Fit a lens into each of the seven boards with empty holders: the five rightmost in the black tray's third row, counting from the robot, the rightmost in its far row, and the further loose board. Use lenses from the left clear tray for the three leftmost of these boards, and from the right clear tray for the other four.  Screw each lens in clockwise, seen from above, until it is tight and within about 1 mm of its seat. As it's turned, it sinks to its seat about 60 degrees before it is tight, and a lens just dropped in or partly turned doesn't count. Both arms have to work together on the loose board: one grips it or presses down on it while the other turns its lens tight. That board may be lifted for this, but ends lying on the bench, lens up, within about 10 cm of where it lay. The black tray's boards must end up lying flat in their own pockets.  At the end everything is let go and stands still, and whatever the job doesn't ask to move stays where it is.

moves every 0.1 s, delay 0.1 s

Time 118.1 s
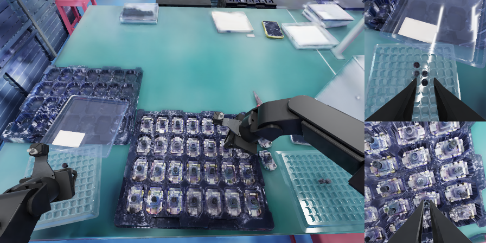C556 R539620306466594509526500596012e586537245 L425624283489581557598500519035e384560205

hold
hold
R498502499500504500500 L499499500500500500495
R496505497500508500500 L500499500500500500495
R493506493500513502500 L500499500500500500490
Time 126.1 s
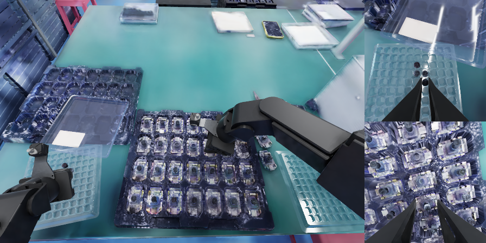C556 R525622306467594509525500597043e577538248 L425624283489581557598500519012e384560205

R502500501
R502500500
hold
hold
hold
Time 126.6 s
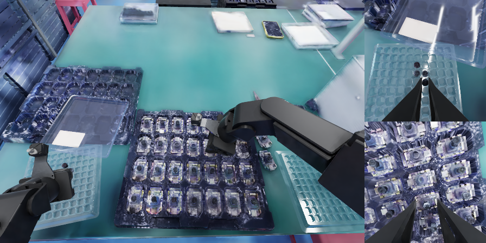C556 R526622306467594509526500597043e577538248 L425624283489581557598500519012e384560205

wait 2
R501500500
R502500500
R503500501500500500495
R503500501500500500495
R503500502500500500490
R502500502500500500490
R503500502500501499490
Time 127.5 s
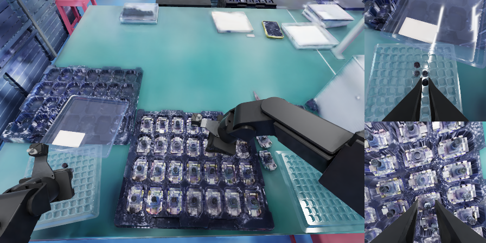C556 R526622306466594508525500597032e577538248 L425624283489581557598500519012e384560205

R501500502500501499490
R499500500500500500490
R499500500500500501490
R499500500500500500491
R500500500500500500493
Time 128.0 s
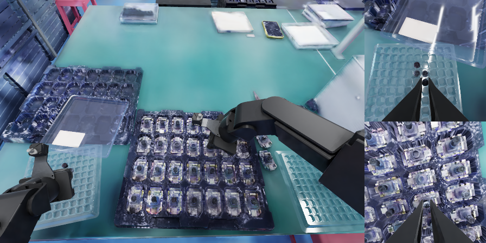C556 R526622306467594509525500597013e577538248 L425624283489581557598500519012e384560205

R499500500500500500494
R500500500500500500495
R499500500500500500495
R497503498500504500505
R495506495500509500500
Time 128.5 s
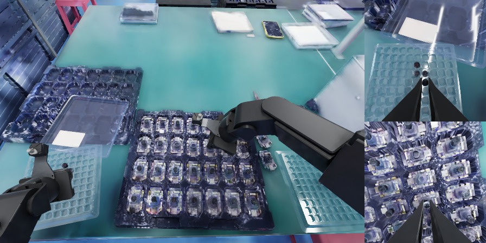C556 R527622307467594510527499596012e578538247 L425624283489581557598500519012e384560205

R493509489499513502500
R494513485499517503500
R494513485498518502500
R491512485497518502500
R491512485497517502500
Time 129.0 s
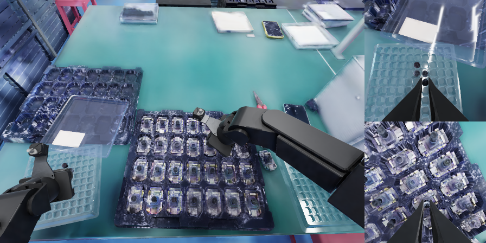C556 R527622308473594521554497584012e584542244 L425624283489581557598500519012e384560205

R492512485498517503500
R493512485498517503500
R493513485497518502500
R494512486497518502500
R493511487497517502500
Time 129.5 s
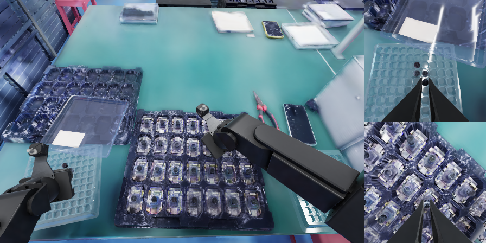C556 R526622308480593530580497560012e585548240 L425624283489581557598500519012e384560205

R494511488497518502500
R493511490497519501500
R493510491497518502500
R493509492497518502500
R493509492497519502500
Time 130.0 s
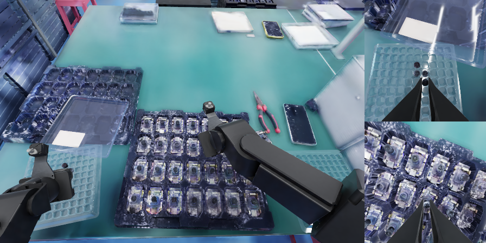C556 R527621308491593535595498530012e583553239 L425624283489581557598500519012e384560205

R493510493497519502500
R493508495498518502500
R494506496498519502500
R496504496498519502500
R499503496498519502500
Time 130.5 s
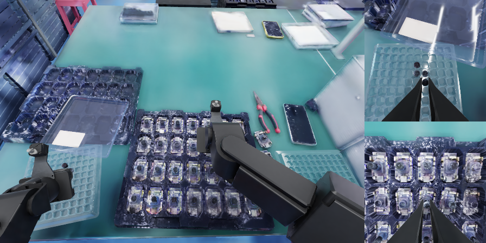C556 R528622308503593536600499495012e576557239 L425624283489581557598500519012e384560205

R498503496499512502500
R497503497499504501500
R497503497
R497503498
R497503498
R497503497
R497503497
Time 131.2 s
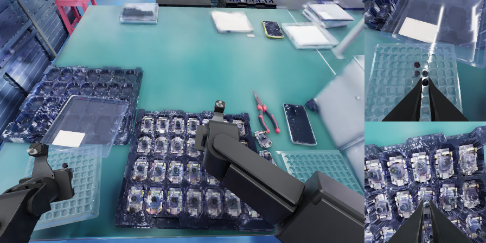C556 R528621308507594534598499482012e573559240 L425624283489581557598500519012e384560205

R497503498
R497503498
R497503498
R497503497
R497502497
R499499499499499501535 L500499501
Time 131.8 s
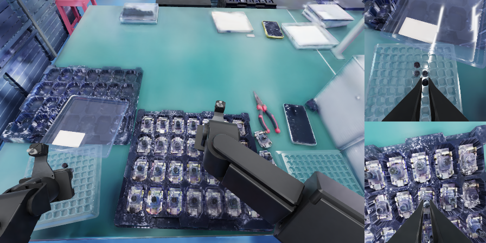C556 R528622308507594534598499481012e573559240 L425624283489581557598500519012e384560205

R501495501499499501535 L500497502
R502492503500500500525 L500496502
R503489505502500500507 L499494502
R503488506 L498492504
R503487506 L498489505
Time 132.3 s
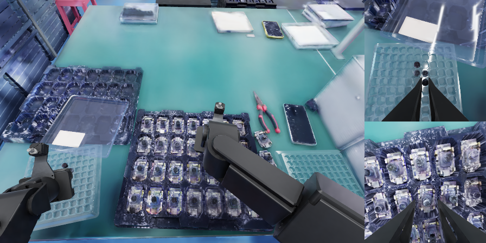C556 R528622306507595532598499482046e573559239 L425624283489582556598500519012e384559206

R503484506 L498485507
R503482506 L499483508
R503478507 L508479508
R505476508 L516476508502501500500
R513475506503498499506 L528474510502503499500
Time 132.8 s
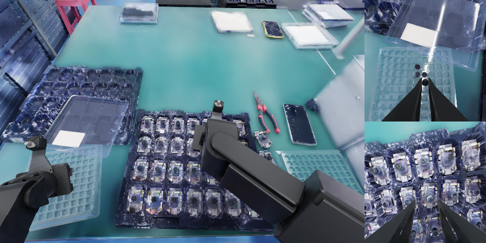C556 R526619306505595531598501482046e573558240 L426619284488582555598501521012e385557209

R521475503503495498506 L537476510502503499500
R526477501504495498500 L539477510502504499500
R531483499504492499500 L539485510501504499500
R531487496504489500500 L536492511502503500500
R537491493504490499500 L537497511
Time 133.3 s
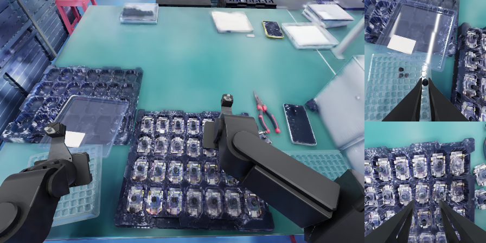C556 R532612305501594534600501492051e583554238 L442610288490582557599500516012e392556218

R539496489502490500500 L536499510500501500500
R537497487502488500500 L533497512500501500500
R539494489503489500500 L531496514
R541492489503489501500 L531497513501501501500
R541492489503489501500 L532499512
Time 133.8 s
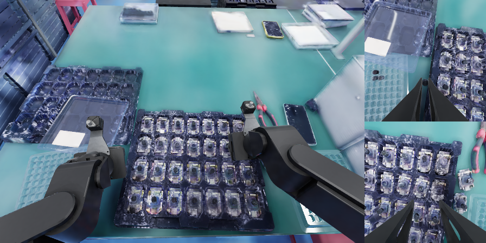C556 R547613300493593537599502514051e601551229 L461610292494582557599499513012e406558228

R541493489503490500500 L532499512501501501500
R541494489503490500500 L533498513
R540493489503489500500 L532498513501501501500
R542493489502490500500 L531498513
R543494489502491500500 L531498513501501501500
